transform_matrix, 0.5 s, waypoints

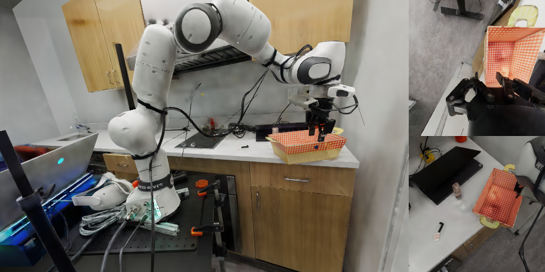R 647 152 324, -2 14 -99, -9 99 14, 56. Camera 268 -541 573, -11 96 -27, 99 8 -13
matrix: -0.996 -0.090 -0.015 0.647 -0.091 0.986 0.139 0.152 0.002 0.140 -0.990 0.324; gripper: 0.056

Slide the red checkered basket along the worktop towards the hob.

matrix: -0.996 -0.089 -0.015 0.646 -0.090 0.986 0.141 0.158 0.002 0.142 -0.990 0.279
